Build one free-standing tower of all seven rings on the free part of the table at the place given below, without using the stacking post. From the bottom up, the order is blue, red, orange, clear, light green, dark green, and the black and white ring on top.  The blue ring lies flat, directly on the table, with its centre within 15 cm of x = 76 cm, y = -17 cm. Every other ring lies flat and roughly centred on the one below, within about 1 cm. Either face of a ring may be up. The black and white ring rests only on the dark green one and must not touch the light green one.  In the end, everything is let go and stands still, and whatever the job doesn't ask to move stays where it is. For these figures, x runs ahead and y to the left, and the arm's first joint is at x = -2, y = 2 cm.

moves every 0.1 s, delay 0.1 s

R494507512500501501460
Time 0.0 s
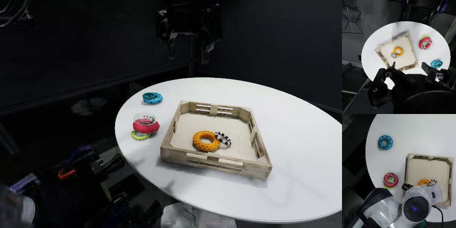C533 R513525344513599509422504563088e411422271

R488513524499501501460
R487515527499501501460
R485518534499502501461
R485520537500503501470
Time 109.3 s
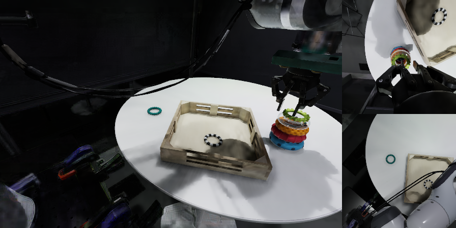C533 R593564353499600499431500573038e484468310

R492484503
R484470507
R471473512
R459480515
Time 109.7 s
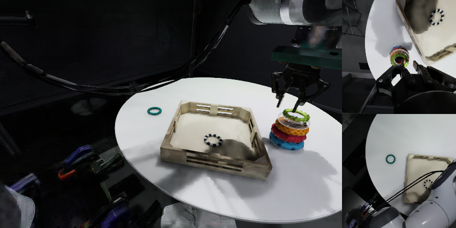C533 R591560355500600501431500572038e482465310

R451491517
R461499511
R461504509
R461506508
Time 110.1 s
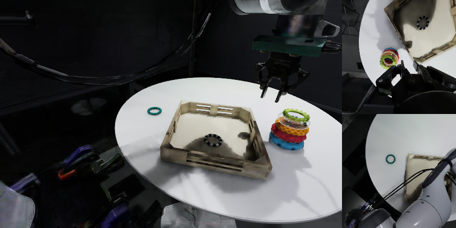C533 R581556361499600501430499572038e476456310

R458507510
R467504508
R466503509
R465503509498502499500
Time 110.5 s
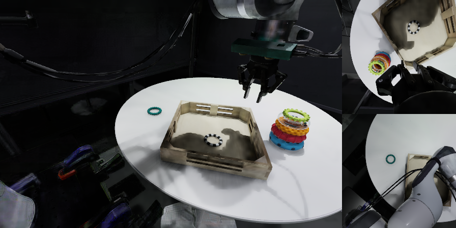C533 R569558365498600501430498572038e470450311

R461504511498502498500
R470502507498502498500
R469502508498501498500
R467502509498501498500
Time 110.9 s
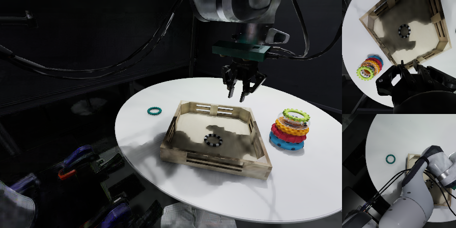C533 R558560370498600502431497572038e465445311

R464504511498501498500
R472502508497502498500
R471502509497502498500
R470502510498502497500
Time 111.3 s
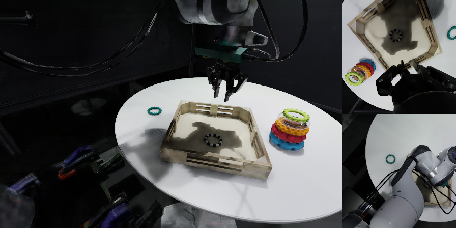C533 R547562374497600502430497572038e460442312

R466503512498501497500
R475502509498501498500
R473502510498501498500
R472502511498502498500
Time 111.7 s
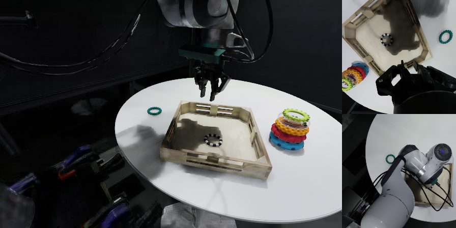C533 R535564379497600501430497572038e455439312

R468503513498502497500
R476502511498502497500
R474502512499501497500
R473502513499501497500
